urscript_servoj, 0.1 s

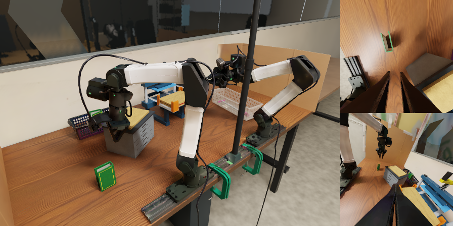R joints 6 57 32 23 -70 -21, 246 -69 303, 27 96 -3, 92 -25 30, 0. L joints 36 82 79 -74 -2 -43, 225 429 194, 11 14 -98, 98 -16 8, 22. Camera -414 679 646, 69 -55 -47, -62 -78 -1
servoj([0.1036, 0.9999, 0.5593, 0.4002, -1.2161, -0.3609]) # right
rq_move(255) # right
servoj([0.6300, 1.4378, 1.3844, -1.2922, -0.0382, -0.7541]) # left
rq_move(194) # left

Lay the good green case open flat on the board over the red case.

servoj([0.0792, 1.0855, 0.4590, 0.6710, -1.3427, 0.0219]) # right
servoj([0.7134, 1.5033, 1.3706, -1.2442, -0.1185, -0.8714]) # left
rq_move(199) # left
